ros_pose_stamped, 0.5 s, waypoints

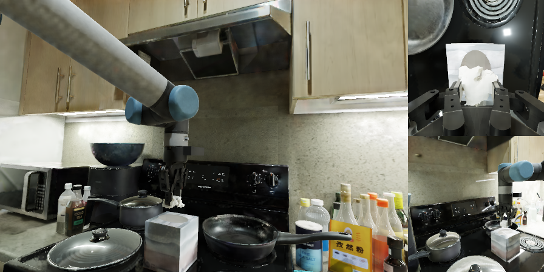R 464 -160 179, -1 0 -100, -98 20 1, 39. Camera -123 -373 320, 98 21 8, 20 -98 3
pose: {position: {x: 0.4640, y: -0.1600, z: 0.1793}, orientation: {x: 0.631, y: -0.776, z: -0.004, w: 0.001}}
gripper: {position: 0.0388}

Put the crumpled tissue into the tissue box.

pose: {position: {x: 0.4680, y: -0.1581, z: 0.1448}, orientation: {x: 0.586, y: -0.811, z: -0.003, w: 0.001}}
gripper: {position: 0.0000}
